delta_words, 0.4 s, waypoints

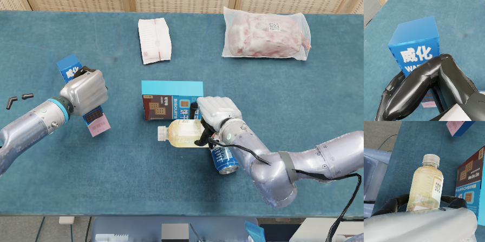R 50 718 348, -49 87 -12, -21 1 98, 52, tips -5 89 124, -18 131 142, -25 76 98, -38 82 79, -53 78 68. L -232 683 444, -43 72 54, 87 17 47, 45, tips 2 89 123, 18 128 141, 25 80 93, 39 85 77, 54 82 65. Camera 854, 2 89 46, 100 -2 0

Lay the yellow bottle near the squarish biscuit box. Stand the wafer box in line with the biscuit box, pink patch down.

R left 49 down 5 near 7 ccw 8 close 49i500500500 L left 9 down 1 away 5 tipaway 6 cw 7 tipleft 3 close 45t500500500
